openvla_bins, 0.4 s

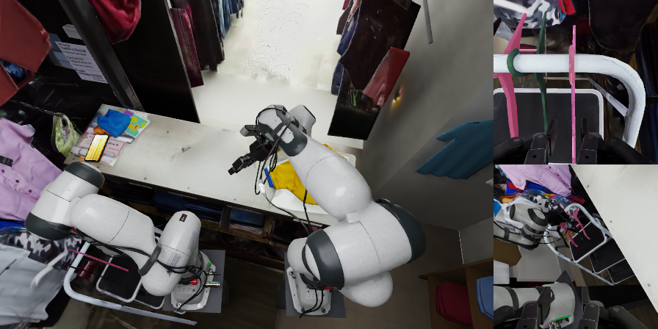R -48 23 1016, -71 54 46, 47 -13 88, 39. L -672 331 1318, -26 39 88, 31 -83 46, 31. Camera 1184, -1 -50 -87

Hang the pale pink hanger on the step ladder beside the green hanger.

128 128 128 128 128 128 112 129 119 111 128 129 128 86
